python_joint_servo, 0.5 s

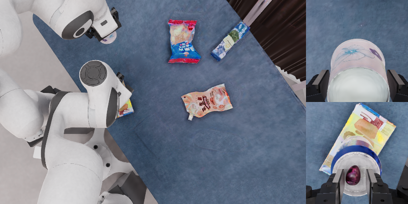R joints 36 -3 19 -144 2 141 83, 267 126 169, 0 1 -100, -97 -25 0, 24. L joints 8 -15 6 -158 2 142 57, 375 336 168, 0 0 -100, -100 0 0, 60. Camera 307 -93 1214, 5 10 -99, 81 -58 -1
right.servo_j([0.628, -0.057, 0.329, -2.514, 0.038, 2.466, 1.451])
right.gripper.move(0.024)
left.servo_j([0.139, -0.262, 0.100, -2.749, 0.034, 2.486, 0.993])
left.gripper.move(0.060)

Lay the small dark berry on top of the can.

right.servo_j([0.640, -0.168, 0.253, -2.607, 0.323, 2.519, 1.162])
right.gripper.move(0.068)
left.servo_j([0.069, -0.509, 0.005, -2.878, 0.002, 2.364, 0.857])
